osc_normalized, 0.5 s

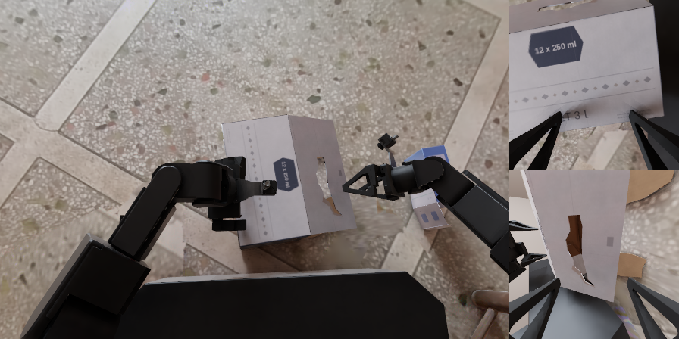R 367 -207 129, -6 78 -62, 4 -62 -79, 99. L 353 59 172, -1 -36 -93, -100 4 -1, 99. Camera 226 64 950, 23 -5 -97, -5 -100 4

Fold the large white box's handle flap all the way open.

[0.007, 0.233, -0.176, -0.008, -0.002, -0.004, -1.00, 0.002, 0.000, -0.002, 0.000, 0.000, 0.000, -1.00]
